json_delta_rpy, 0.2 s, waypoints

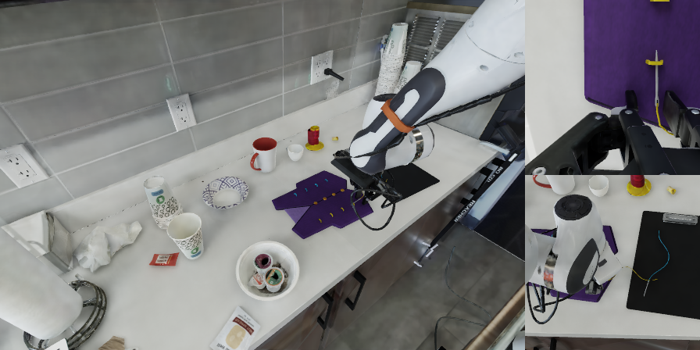R 505 -39 17, -1 0 -100, 100 -4 -1, 28. Camera 159 500 631, 67 -35 -65, -51 -86 -6

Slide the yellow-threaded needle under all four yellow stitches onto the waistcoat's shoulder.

{"arm": {"position": {"x": 0.0, "y": -0.3, "z": 0.0}, "rotation": {"roll": 0.0, "pitch": -0.2, "yaw": 0.4}, "grip": 0.29}}
